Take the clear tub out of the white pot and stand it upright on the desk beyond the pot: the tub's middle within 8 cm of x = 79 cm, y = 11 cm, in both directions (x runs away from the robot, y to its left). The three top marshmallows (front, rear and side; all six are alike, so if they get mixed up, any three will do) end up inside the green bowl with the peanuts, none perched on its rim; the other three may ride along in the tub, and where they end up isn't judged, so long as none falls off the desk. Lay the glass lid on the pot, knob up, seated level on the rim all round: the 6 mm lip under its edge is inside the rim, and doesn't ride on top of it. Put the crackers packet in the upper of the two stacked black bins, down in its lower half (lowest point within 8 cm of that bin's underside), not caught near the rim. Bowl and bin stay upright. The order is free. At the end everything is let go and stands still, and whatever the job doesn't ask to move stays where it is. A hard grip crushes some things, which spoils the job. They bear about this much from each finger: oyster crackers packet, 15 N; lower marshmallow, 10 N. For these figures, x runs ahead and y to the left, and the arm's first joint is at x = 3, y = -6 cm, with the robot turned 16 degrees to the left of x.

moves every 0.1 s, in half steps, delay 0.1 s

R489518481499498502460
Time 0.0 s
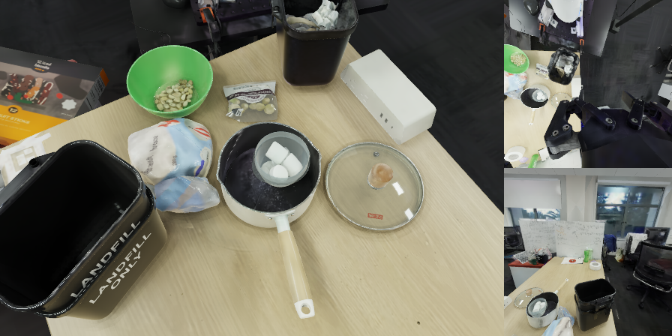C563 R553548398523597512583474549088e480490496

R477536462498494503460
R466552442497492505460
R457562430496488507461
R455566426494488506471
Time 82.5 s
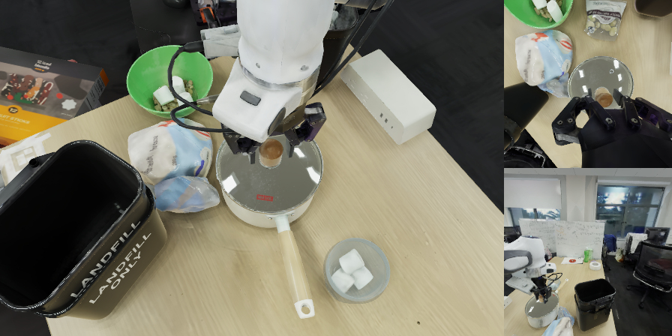C563 R509634318500600500598500521055e511500415

R499488497
R501490498
R499492502
R500494504
R498496506
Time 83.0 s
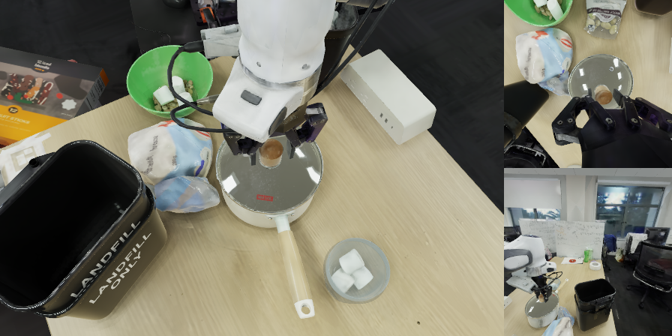C563 R509633317500600499598500521055e511500415

R498472506503492499500
R497446505502484501500
R494440517500472500500
R492442531500462500500
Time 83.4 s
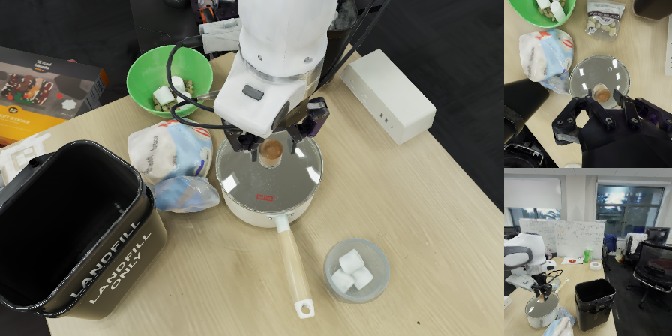C563 R509629317500600500597500525055e510499417

R489456550500454500500
R487470565500450500500
R486484574500448500533
R487492580500446500533
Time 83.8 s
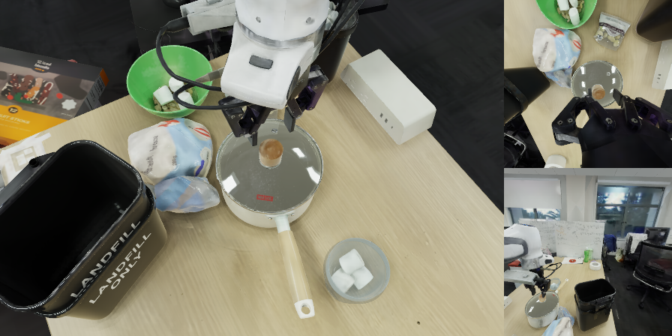C563 R508622322500600500589500545057e507494423

R486502581500444500529
R486510581498444499520
R484516580497444498510
R485518578494446498500
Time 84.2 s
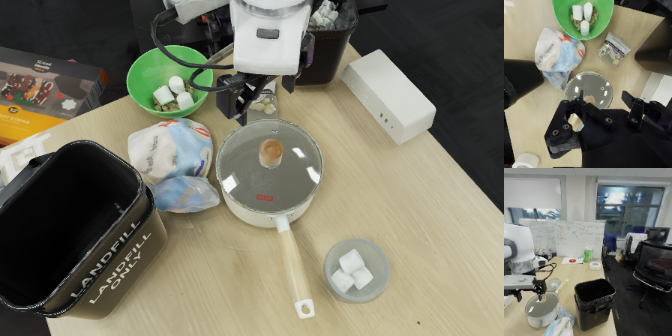C563 R506622333499600502574499567088e504490430

R485518578494446498500
R485516578494444498500
R485516576494444498500
R487516572494444498500
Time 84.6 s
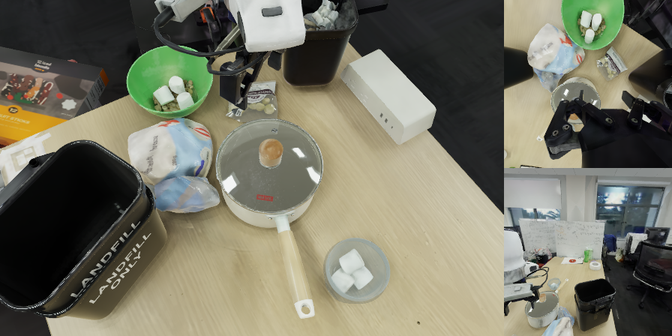C563 R503625345499600503551498586088e501487436

R488522566494444498500
R489526562494446498500
R493546555494446498500
R495564552494446498500
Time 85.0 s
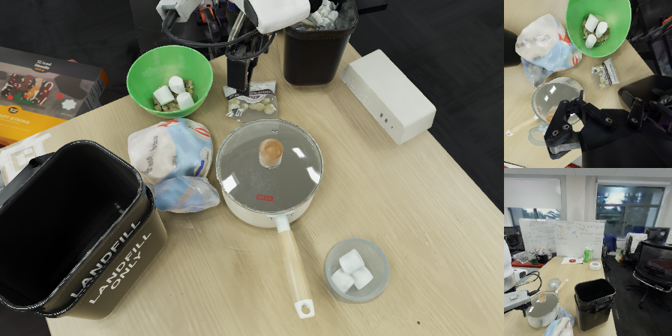C563 R502629353500600502529498596088e500486440

R499552535496460500500
R501564524496462500500
R503572514496464500500
R503564507497470498500
